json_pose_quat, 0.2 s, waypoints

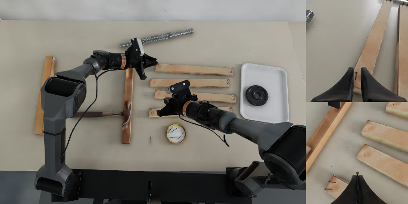R 283 -55 90, 49 48 -73, 45 -85 -25, 0. L 469 -7 66, 21 -86 -46, -97 -25 2, 9. Camera 1 4 851, 34 -1 -94, -2 -100 0
{"right": {"position": [0.283, -0.055, 0.090], "rotation": [0.200, -0.913, -0.181, -0.306], "gripper": 0.000}, "left": {"position": [0.469, -0.007, 0.066], "rotation": [0.325, 0.678, -0.519, 0.407], "gripper": 0.009}}

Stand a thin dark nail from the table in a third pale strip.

{"right": {"position": [0.290, -0.057, 0.086], "rotation": [0.206, -0.879, -0.268, -0.336]}, "left": {"position": [0.452, -0.005, 0.072], "rotation": [0.281, 0.677, -0.539, 0.415], "gripper": 0.014}}
